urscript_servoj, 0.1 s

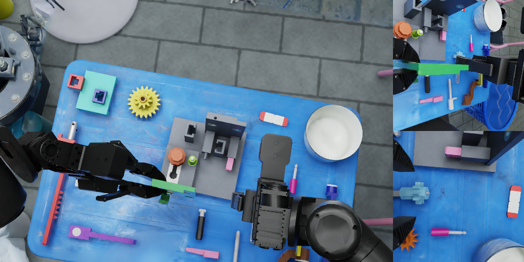R joints 1 -30 39 -109 -93 39 -75, 252 -122 52, 17 -2 -99, -11 -99 0, 63. L joints -15 52 -51 -106 6 8 -53, 273 73 135, -15 -72 -67, -98 20 0, 8. Camera 172 0 1089, 21 0 -98, 1 -100 0
servoj([0.0208, -0.5245, 0.6807, -1.9106, -1.6310, 0.6859, -1.3082]) # right
rq_move(86) # right
servoj([-0.2681, 0.9134, -0.8931, -1.8456, 0.1118, 0.1337, -0.9220]) # left
rq_move(233) # left

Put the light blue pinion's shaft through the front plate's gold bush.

servoj([0.0148, -0.5167, 0.6868, -1.8875, -1.6135, 0.6836, -1.2877]) # right
rq_move(255) # left
